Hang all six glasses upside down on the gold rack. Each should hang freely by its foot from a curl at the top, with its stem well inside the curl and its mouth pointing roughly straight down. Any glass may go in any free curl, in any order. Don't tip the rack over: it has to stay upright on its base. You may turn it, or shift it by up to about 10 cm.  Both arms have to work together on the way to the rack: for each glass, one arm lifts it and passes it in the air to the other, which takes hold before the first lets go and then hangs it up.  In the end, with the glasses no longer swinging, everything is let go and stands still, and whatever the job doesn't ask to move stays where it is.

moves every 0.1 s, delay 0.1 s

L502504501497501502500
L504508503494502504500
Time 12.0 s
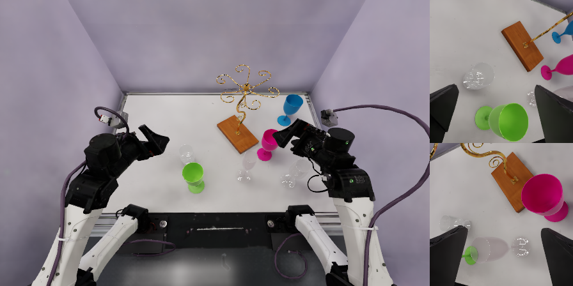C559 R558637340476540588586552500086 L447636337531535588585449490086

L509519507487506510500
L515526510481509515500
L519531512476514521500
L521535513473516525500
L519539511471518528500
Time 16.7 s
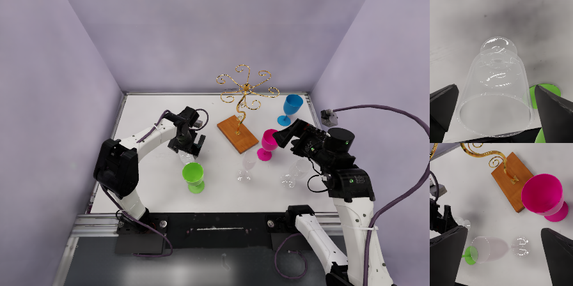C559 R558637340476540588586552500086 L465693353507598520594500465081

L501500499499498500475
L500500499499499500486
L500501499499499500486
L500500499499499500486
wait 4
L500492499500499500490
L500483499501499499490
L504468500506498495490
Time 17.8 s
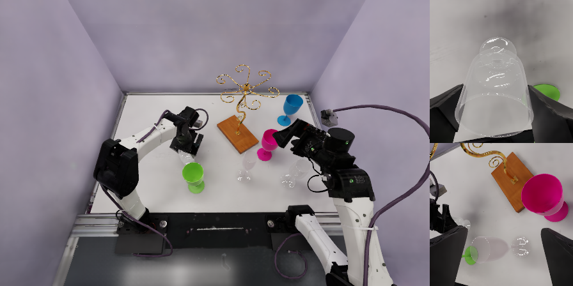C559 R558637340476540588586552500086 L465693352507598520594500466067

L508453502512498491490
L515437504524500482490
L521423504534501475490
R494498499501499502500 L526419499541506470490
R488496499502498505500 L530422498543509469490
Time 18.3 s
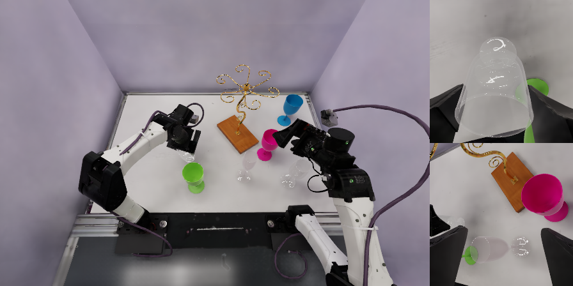C559 R558637340476540588586552500086 L466681351517592535595494469067

R473491496505496513500 L536426496545514469490
R460485495508494520500 L540426496547516469490
R446475493509493530500 L539421495549517468490
R438465493509493538500 L538413494552518467490
R435461493506493544500 L536406490554518467490
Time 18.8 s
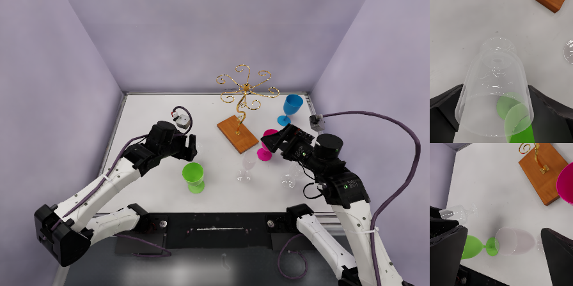C559 R543637336458533585575566511086 L472664344547560564586482453067

R436458492503494547500 L534401485555518466490
R444457492500497547500 L532401479553519467490
R449455493497498546500 L528400474552519467490
R461460498496501541500 L524406471547518469490
R470466502494502536500 L520412467543517472490
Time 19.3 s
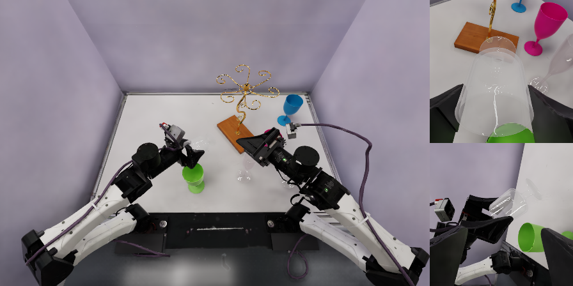C559 R518630329436511576535592517086 L482648338572511569570484430067

R482473504496504528500 L514421468536515476490
R490475504497504522500 L509429470531513479490
R497478504500504515500 L504439477526509483490
R501483504501504510500 L501449482521506486490
R502488504501503507500 L499457485518504489490
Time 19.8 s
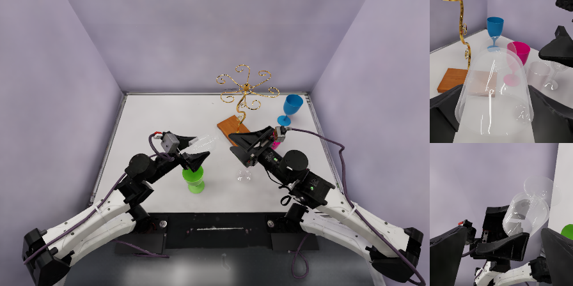C559 R510625329435499576511599510086 L487636332580484558557490418067

R502491503501503505500 L498462487516503490490
R501494502501502504500 L498465487514502491490
R501495502501502503500 L498466488514502492490
R501496501 L497467489513502492490
R501497501 L496471493511500492490
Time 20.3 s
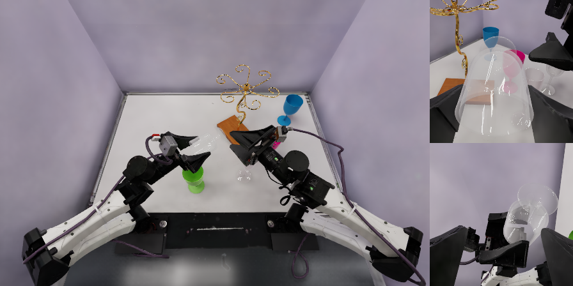C559 R510623330437496577507599510086 L488632330581478554554493416067

L497478496508500494490
L498486498505500496490
L499493500
L500498501
hold
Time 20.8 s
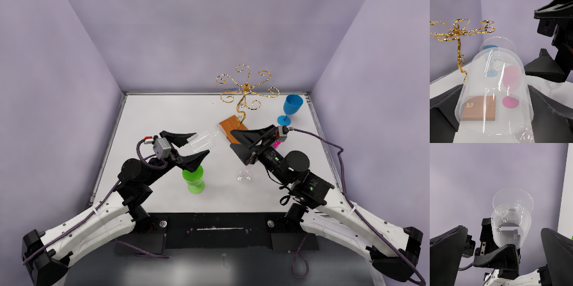C559 R511622330437495578505599511086 L487625328580468551553498416067

L500502502
L500503502
L500503502
L501503501
L501502501
L501502501
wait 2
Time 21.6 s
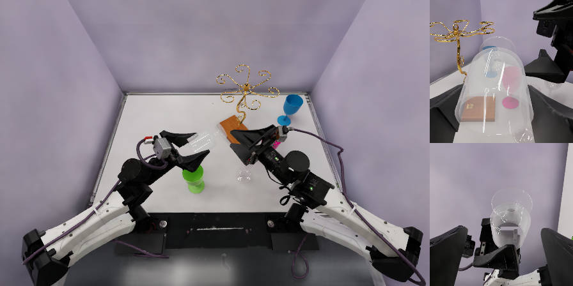C559 R511623330437495578506599511086 L487625328580468551553498415067

hold
R496505503500501500500
R494509507500503500500
R494508507500503500500
R497503506501503501500
R501494504502503503500
R503491502503502503500
R502491501502502503500 L500498499
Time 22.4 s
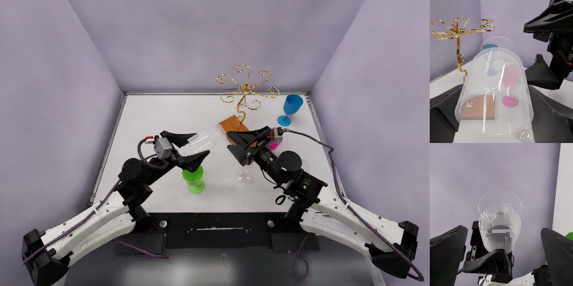C559 R508627332438498579508599509086 L487626328580469551553497415067

R502493501502501502500 L500498499
R500488506503502503500 L500498500
R499483511503502504500 L499498500
R495483516503502504500 L499498500
R491485520502501503500 L500498499
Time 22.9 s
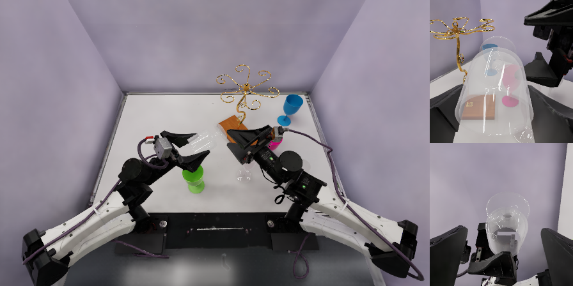C559 R508625333439495579505599511086 L487626328580469551553497415067

R490483520502500503500 L500498499
R489478517502499505500 L500498500
R491476512503499505500 L499498500
R493475509503498505500 L499498500
R496483504503499503500
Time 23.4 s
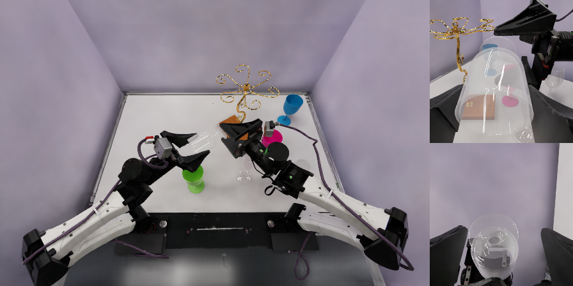C559 R503628341441498581508599508086 L487626328580469551553497415067

R497493501502499501500
R498495499 L500498499
R498496499 L500498499
R498497500501499500460
R499497500501499499460
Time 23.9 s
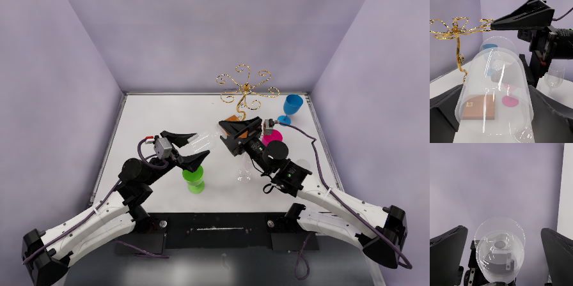C559 R503626342441496581506599509074 L487626328580469551553497415067

R499498500501499499467
R499499500500499499485 L499497500
R498499500500499499485 L500497500
R498499500500499499485 L500497500
L500497499
L500497500
R498499499 L500498500
L500498500
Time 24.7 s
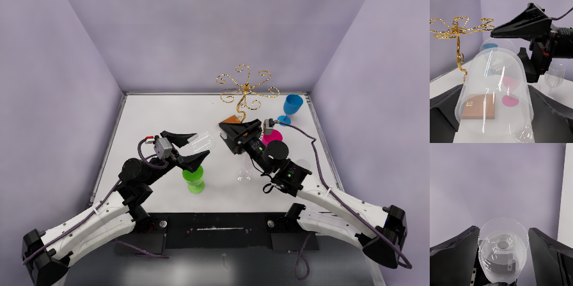C559 R503626342441496581506599510057 L487626328580469551553497415067

L500498500
hold
hold
hold
hold
L500499499500500500519
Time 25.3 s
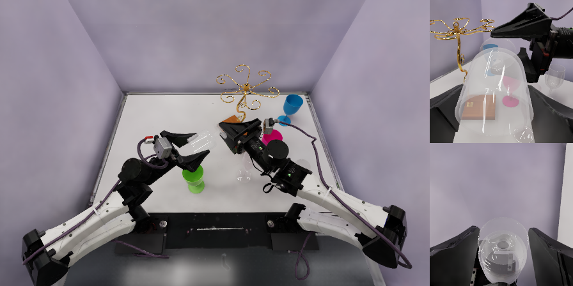C559 R503625342441496581506599510057 L487626328580469552554497416067

L500499499500500500519
L500500499500500500517
R503491500502501504490 L501511502497499502500
R504483500504501506490 L503520504495499505500
R504482500504501507490 L503521504494500505500
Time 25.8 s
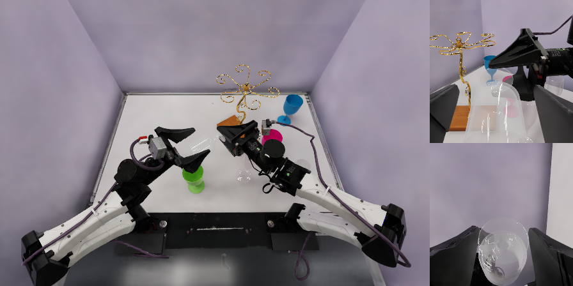C559 R501631342440503580513599506057 L486620327578462550553499415085

R504482500504501507490 L503521503495500505500
R503484499504501506490 L497522500495500505500
R503488499503501505490 L491522497496499504500
R502494500501501503490 L480524489496499503500
L470522482
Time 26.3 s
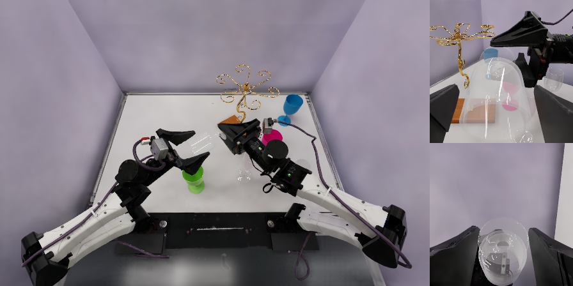C559 R502626341440496580507599511057 L485624327579466551553498416085

R500505501 L467522481
R500506501 L470525481497501503500
R503503504501502496490 L482525486496502504500
R507500507503504493490 L492529493494503506500
R508496511510505484490 L500526497493503506500
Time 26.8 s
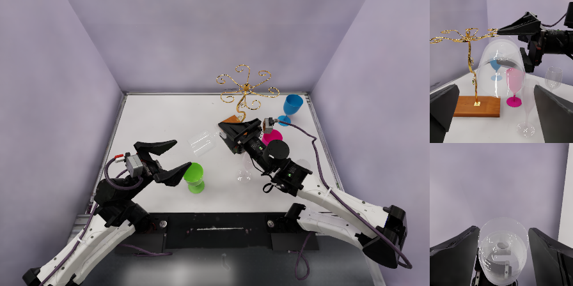C559 R502625341440494580506599512057 L472625318576461551556500417085

R510491516516507475490 L502520500494502505500
R507488518523506466490 L502515501496501503500
R502486518527503459490 L502512502497501502500
R497494518529500453490 L501510501
R495502518528498449490 L501509501
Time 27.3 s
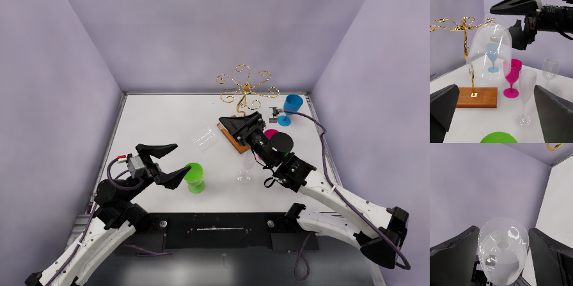C559 R504620346443493582533589531057 L472629318578465551554498416085

R493506517529496448490 L500507502
R493506515529494448490 L500504502
R493505516529493449490 L500502501
R495505517529492451490
R496505517526493456490
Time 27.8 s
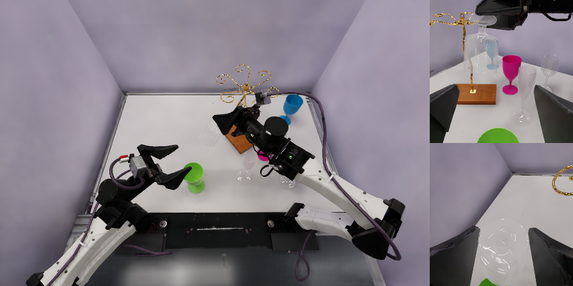C559 R501619353437500577571541558057 L472631318579467551554497416085

R498506517523493461490
R499506513517494470490
R500505511513495477490
R501503507508497484490
R500500504505497489490
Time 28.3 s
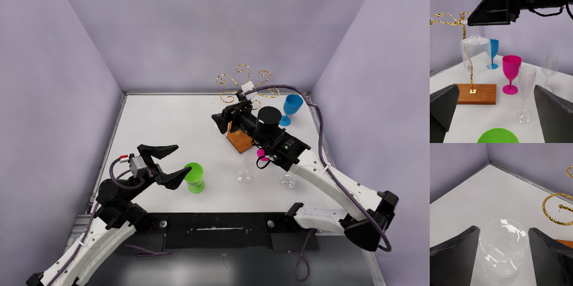C559 R501621357434506575575508566057 L472631318579467551554497416085

R500498503503498493490
R500498502503498494490
R500498503502498495490
R500499503502499495490
R500499502501499496490
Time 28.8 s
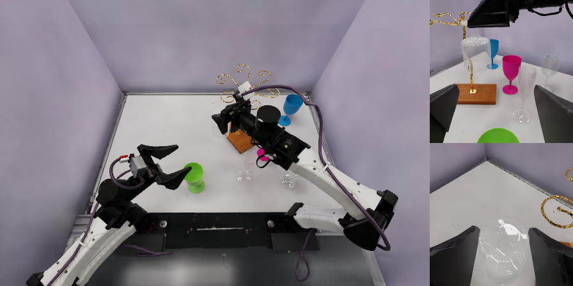C559 R500621357433507574574502567057 L472631318579467551554497416085

hold
hold
hold
hold
hold
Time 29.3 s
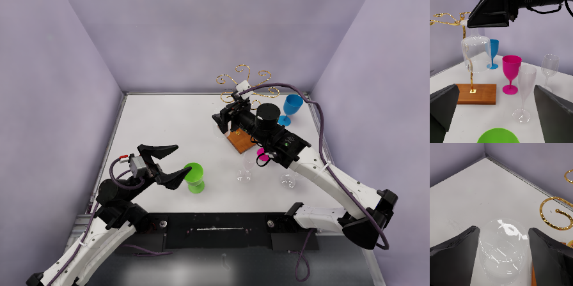C559 R501621358433509573574499568057 L472631318579467551554497416085

hold
R500498500
R498494508501501502490
R495491515502502503490
R495492514502502503490
R497494508502501503490
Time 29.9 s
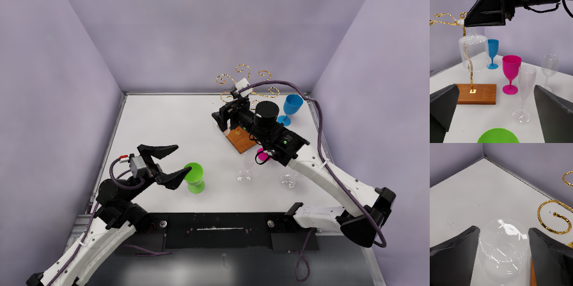C559 R500621360433510574574499567057 L472631318579467551554497416085

R499494502502501503490
R500491500502501503490
R500491500502501503490
R500491500502500503490
R497492506502500503490
R493494511
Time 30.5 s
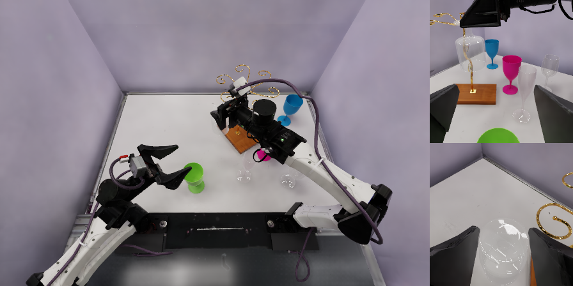C559 R499621361434509574574499567057 L472631318579467552554497416085

R486498526500502502490
R479504539498502500490
R477507551497503500490
R478508555497504501490
R484509556497506501490
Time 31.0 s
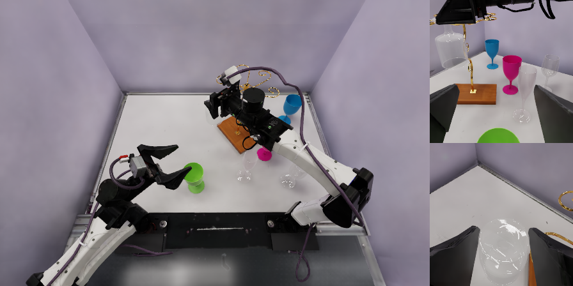C559 R493621374436509576577499564057 L472631318579467552554497416085

R488509555497507500490
R493508557498507501490
R498509558498508500490
R504512558497509500490
R508512556497509500490
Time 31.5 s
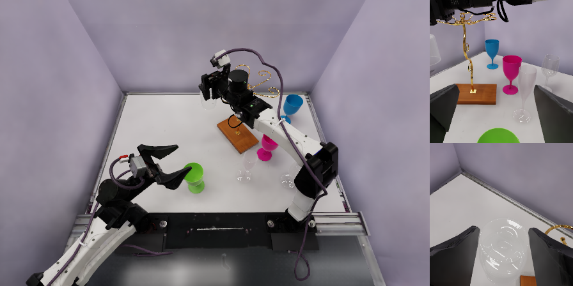C559 R488623398442509581581500558057 L472631318579467552554497416085

R515513550497509500490
R521513546496510500490
R528512539496510499490
R531509533496509498490
R527509522496507498490
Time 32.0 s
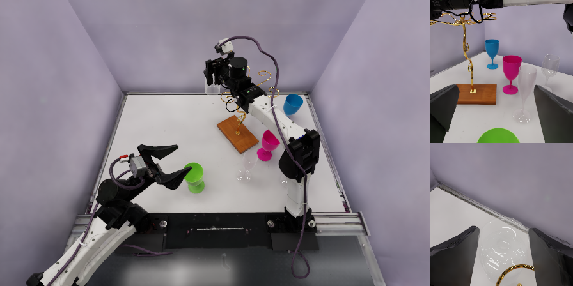C559 R494624418451507587587500549057 L472631318579467552554497416085

R521509514496506497490
R511502505498503499490
R503495500500501500490
R501497498
R501498498
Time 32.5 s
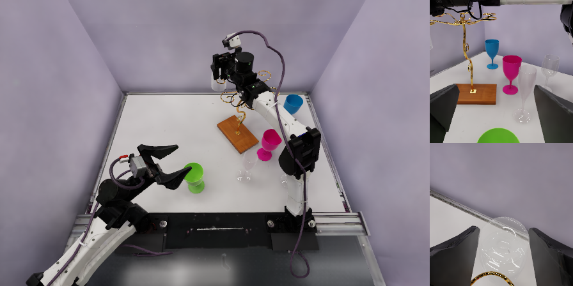C559 R501622423455506589589500545057 L472631318579467552554497416085

hold
hold
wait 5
R509483496502502501490
R517465493505503502490
R516465493505503503490
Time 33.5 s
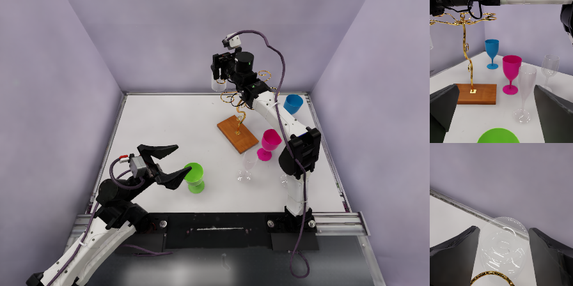C559 R501623422455506589589500545057 L472631318579467552554497416085

R515466493505503503490
R512472493504502502490
R508478493504501502490
R507483494503501501490
R507484494503501501490
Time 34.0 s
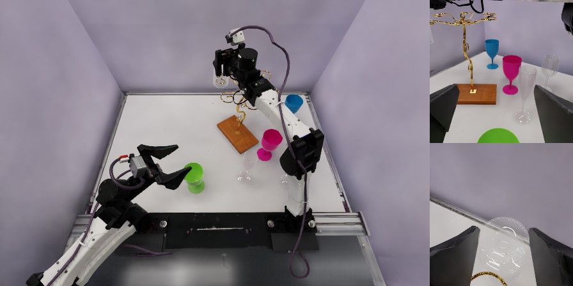C559 R503618422457504590590500543057 L472631318579467552554497416085

R512495498501502499490
R515507502499504498490
R517521503496502496490
R516538504492500494490
R514539498493499494490
